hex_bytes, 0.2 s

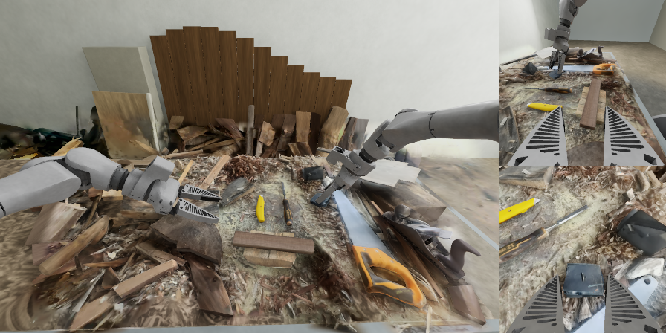R 302 556 629, -32 91 26, 62 0 78, 80. L -104 428 425, 87 49 8, 9 0 -100, 73. Base. Camera 605, 0 55 83, 100 0 0

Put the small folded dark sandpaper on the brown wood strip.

7F880589E8008008004FE800800800800800800617800800800
